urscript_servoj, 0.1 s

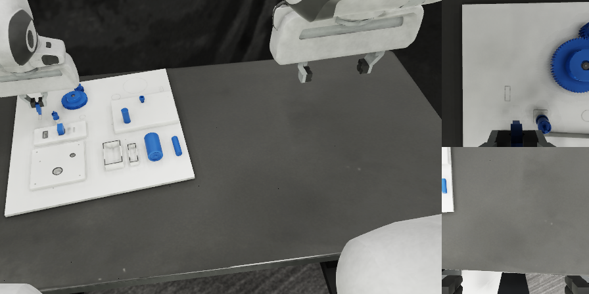R joints 0 -38 1 -158 0 120 45, 334 -242 320, 1 -2 -100, 2 -100 2, 78. L joints 2 39 2 -104 4 140 41, 635 304 72, -5 6 -100, 10 -99 -6, 8. Camera -122 5 700, 66 -11 -75, -17 -99 0
servoj([0.0067, -0.6689, 0.0174, -2.7563, -0.0063, 2.0989, 0.7914]) # right
rq_move(0) # right
servoj([0.0436, 0.6749, 0.0291, -1.8201, 0.0627, 2.4501, 0.7091]) # left
rq_move(228) # left

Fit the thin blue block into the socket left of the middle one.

servoj([-0.0186, 0.5568, 0.0756, -1.9881, 0.1321, 2.4725, 0.6477]) # left
rq_move(242) # left
